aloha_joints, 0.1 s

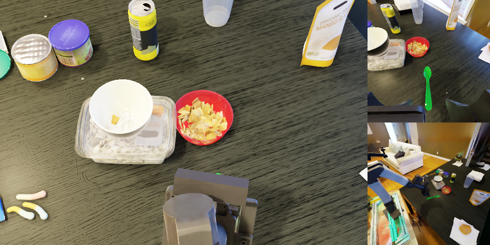R joints -15 89 37 12 18 12, 345 -136 108, 63 -48 -61, -59 -81 3, 74. Camera 147 -3 788, 49 -22 -84, -42 -91 0
[-0.261, 1.556, 0.641, 0.217, 0.306, 0.207, 1.00]

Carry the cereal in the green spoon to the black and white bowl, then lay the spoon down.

[-0.256, 1.537, 0.648, 0.219, 0.293, 0.211, 1.00]
